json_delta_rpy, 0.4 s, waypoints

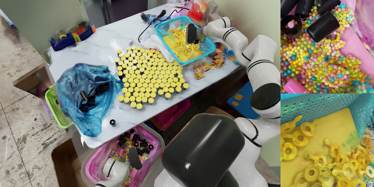R 438 -673 116, 45 -41 -79, 57 -54 61, 26. L 200 157 -109, 0 0 -100, -94 34 0, 34. Camera 127 98 838, 32 -31 -89, -70 -72 0

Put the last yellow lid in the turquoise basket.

{"right": {"position": {"x": -3.2, "y": -2.5, "z": 7.7}, "rotation": {"roll": -0.2, "pitch": 0.3, "yaw": 0.2}}, "left": {"position": {"x": 0.3, "y": 0.3, "z": 6.5}, "rotation": {"roll": 0.3, "pitch": -0.2, "yaw": 0.1}, "grip": 0.00}}
